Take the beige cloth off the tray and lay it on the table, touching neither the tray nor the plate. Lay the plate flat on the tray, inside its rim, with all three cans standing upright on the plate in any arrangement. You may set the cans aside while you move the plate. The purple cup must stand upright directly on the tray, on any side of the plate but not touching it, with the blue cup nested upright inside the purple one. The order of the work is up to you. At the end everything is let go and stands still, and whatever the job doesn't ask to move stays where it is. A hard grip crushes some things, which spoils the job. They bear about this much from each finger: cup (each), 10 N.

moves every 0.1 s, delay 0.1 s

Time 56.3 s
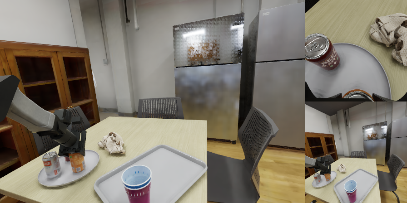C513 R407593413495571570600499509055

R501500500500501500491
R501493500
R501487500
R500468500
R500449502
R502435506506500500490
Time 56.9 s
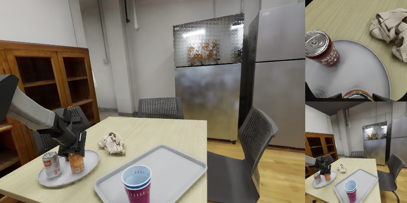C513 R407593410495576565600499508055

R504421513510500501490
R503426517513500501490
R515437521514502501490
R529453520511505500490
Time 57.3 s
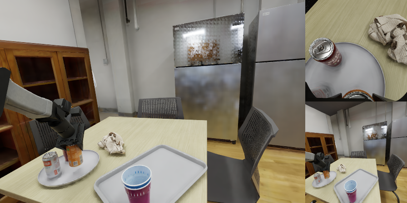C513 R407583411495576565600500508055

R535464516508506500490
R540472517507507500490
R539479519506507500490
R541487520505507499490
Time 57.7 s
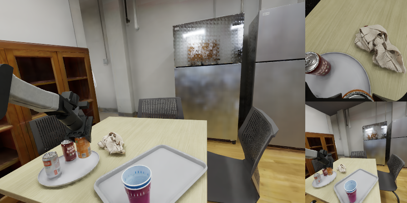C513 R418576415500573568600500500055

R530493515504504499490
R532499513502504499490
R534499516502505499490
R541497520503506499490
